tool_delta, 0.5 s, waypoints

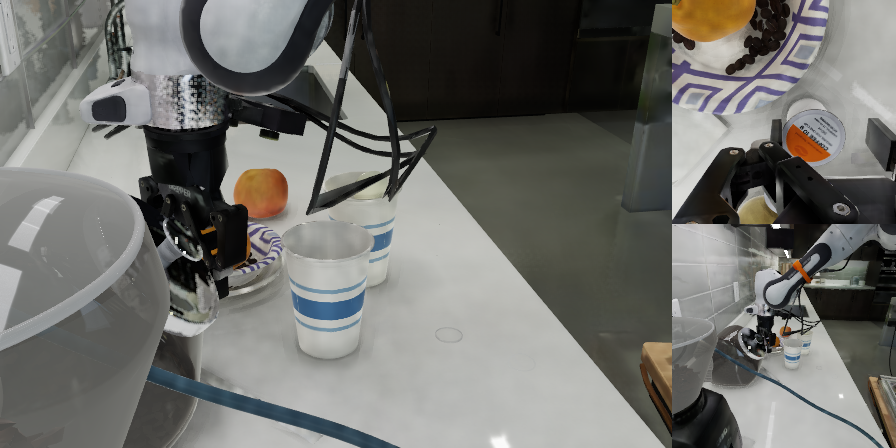R -142 361 660, -1 100 -2, 72 0 -69, 66. Camera 413, 0 41 91, 100 0 0

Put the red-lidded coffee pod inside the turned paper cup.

R493491507501498500455
